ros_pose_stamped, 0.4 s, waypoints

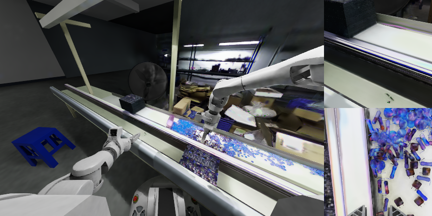R 351 -286 167, 1 0 -100, 79 -61 1, 22. L 311 239 256, 89 0 -46, 0 -100 0, 118. Base. Camera -116 26 709, 86 0 -51, 0 -100 0
right_pose: {position: {x: 0.3510, y: -0.2860, z: 0.1672}, orientation: {x: 0.898, y: 0.441, z: 0.005, w: 0.001}}
right_gripper: {position: 0.0221}
left_pose: {position: {x: 0.3112, y: 0.2388, z: 0.2559}, orientation: {x: -0.853, y: -0.001, z: -0.521, w: 0.001}}
left_gripper: {position: 0.1185}
base: {forward: 0.0000, left: 0.0000, turn_left: 0.000}

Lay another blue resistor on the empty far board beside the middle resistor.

right_pose: {position: {x: 0.3635, y: -0.2896, z: 0.1550}, orientation: {x: 0.900, y: 0.435, z: 0.003, w: 0.000}}
right_gripper: {position: 0.0243}
left_pose: {position: {x: 0.3110, y: 0.2388, z: 0.2560}, orientation: {x: -0.854, y: 0.000, z: -0.521, w: 0.002}}
base: {forward: -0.0003, left: 0.0000, turn_left: -0.001}
